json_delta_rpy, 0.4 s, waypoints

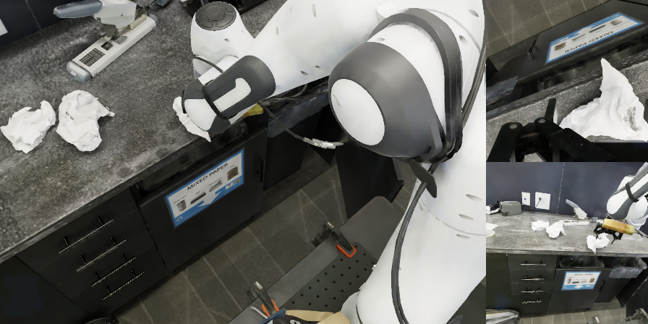R 560 -16 112, 17 -6 -98, 42 91 2, 88. Camera 6 334 942, 42 -32 -85, -61 -79 0

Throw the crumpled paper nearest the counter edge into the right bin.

{"arm": {"position": {"x": 6.1, "y": 23.9, "z": -1.3}, "rotation": {"roll": -2.0, "pitch": -2.3, "yaw": 1.0}}}
